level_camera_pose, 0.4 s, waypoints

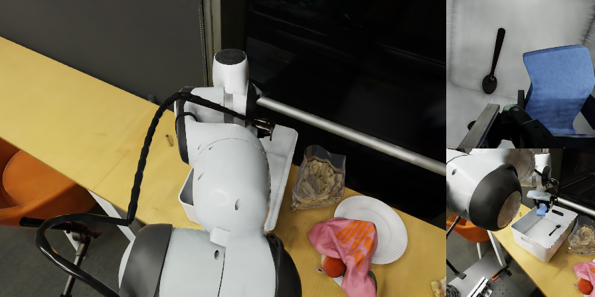R 24 736 560, 3 100 7, -99 2 11, 63. Camera 918, -1 81 58, 100 1 0
R506684390503600507401502511063

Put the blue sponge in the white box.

R510709393502599510403500523022
